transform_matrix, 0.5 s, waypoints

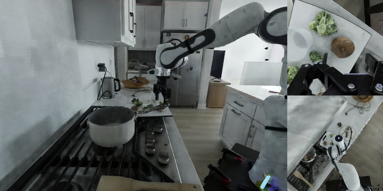R 565 88 125, 0 0 -100, -97 23 0, 78. Camera 50 744 421, 68 -67 -30, -69 -72 2
matrix: -0.234 -0.972 0.000 0.565 -0.972 0.234 0.003 0.088 -0.003 0.001 -1.000 0.125; gripper: 0.078

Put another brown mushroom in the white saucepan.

matrix: -0.237 -0.972 0.003 0.567 -0.972 0.237 0.002 0.086 -0.002 -0.003 -1.000 0.126
